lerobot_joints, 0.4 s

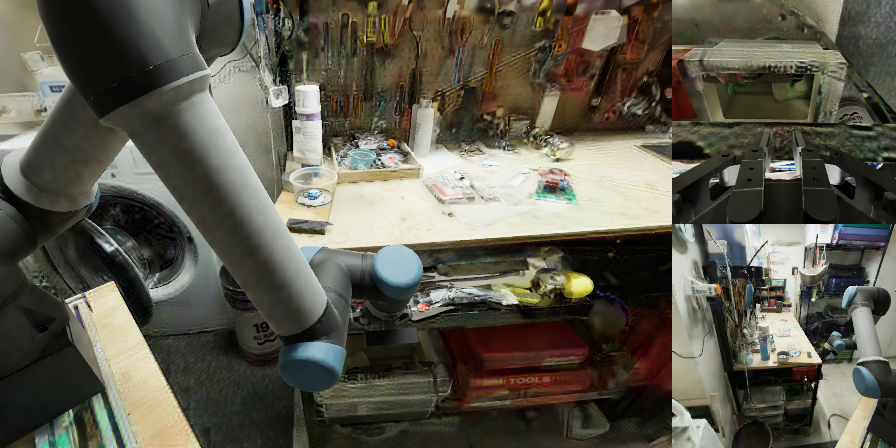R joints -229 -38 106 -153 -66 77, 545 -271 -163, 26 33 -91, -79 61 0, 20. Camera 163 -582 414, 55 63 -54, 75 -67 -2
{"j1.pos": -229.2, "j2.pos": -38.4, "j3.pos": 106.3, "j4.pos": -152.7, "j5.pos": -65.9, "j6.pos": 77.2, "grip.pos": 24}

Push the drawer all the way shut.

{"j1.pos": -227.5, "j2.pos": -38.0, "j3.pos": 106.1, "j4.pos": -153.5, "j5.pos": -65.6, "j6.pos": 79.0, "grip.pos": 24}
